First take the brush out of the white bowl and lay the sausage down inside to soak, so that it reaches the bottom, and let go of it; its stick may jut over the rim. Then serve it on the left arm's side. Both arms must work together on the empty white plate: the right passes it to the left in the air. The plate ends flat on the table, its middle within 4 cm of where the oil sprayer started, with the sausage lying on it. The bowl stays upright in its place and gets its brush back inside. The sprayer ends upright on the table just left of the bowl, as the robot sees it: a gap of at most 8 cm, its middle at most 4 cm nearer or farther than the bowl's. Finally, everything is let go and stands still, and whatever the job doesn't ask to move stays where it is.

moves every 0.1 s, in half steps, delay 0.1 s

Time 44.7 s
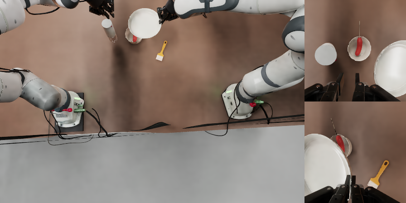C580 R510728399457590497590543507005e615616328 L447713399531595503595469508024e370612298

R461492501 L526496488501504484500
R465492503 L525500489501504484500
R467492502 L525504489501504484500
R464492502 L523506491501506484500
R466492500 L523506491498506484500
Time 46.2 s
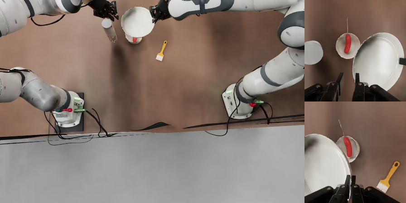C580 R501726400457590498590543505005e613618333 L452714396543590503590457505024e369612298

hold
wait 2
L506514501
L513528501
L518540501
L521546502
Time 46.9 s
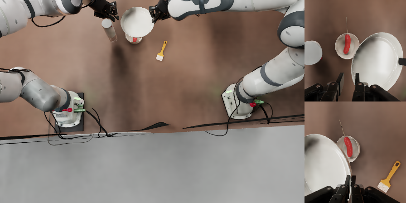C580 R501726399457590498590543505005e613618333 L453715396543590504590457505024e369612298

L524546505
L523544508
L522538509
L520534510
L517526510
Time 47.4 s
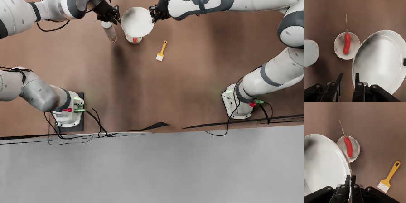C580 R501726399457590498590543505005e613618333 L455721396543590504590456505024e371612301

L519524509
L519524509
L520524507
L519522509
L516518508
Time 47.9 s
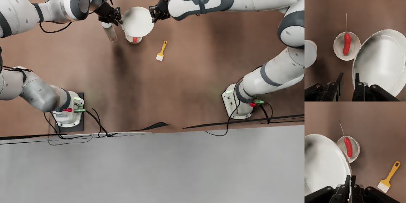C580 R501726400457590498590543505005e613618333 L456724396543590504590457505024e372612302

L513514508
L513512508
L513510508
L513510508
L512510509
L510506510
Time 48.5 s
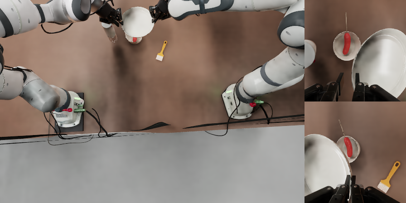C580 R501726400457590498590543505005e613618333 L457725396543590503590457505024e373612303

L505502511498500501476
L502498509499500498476
L499498506499500498477
L497498500499500498492
L496498498498500501495
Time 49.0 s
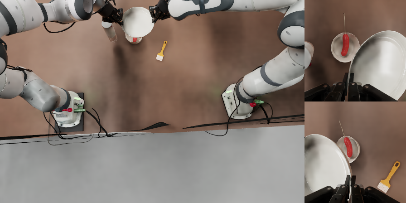C580 R501726400457590498590543505005e613618333 L458726397543590503590457505005e375612305

L495498496498500501495
L495498496498500501495
L495498496
L495498496
L496498498
L496498498
L496498498
L496498498
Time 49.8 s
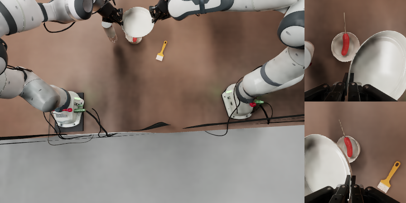C580 R501726400457590498590543505005e613618333 L458726397543590503590457505005e375612305

L496498498
L497498500
L497498500
L497498500
L497498500
L497498500
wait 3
